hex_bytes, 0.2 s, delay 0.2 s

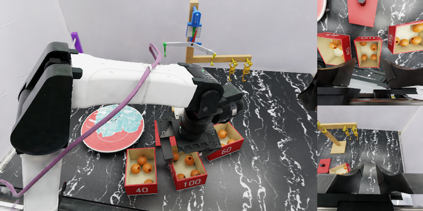R 378 332 390, 6 33 94, 100 -1 -6, 42. L 65 468 309, -8 95 32, 98 1 22, 89. Camera 552, -1 68 73, 100 2 0

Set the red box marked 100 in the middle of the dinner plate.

8037FC7FB8118057F28808027FC804805809802002
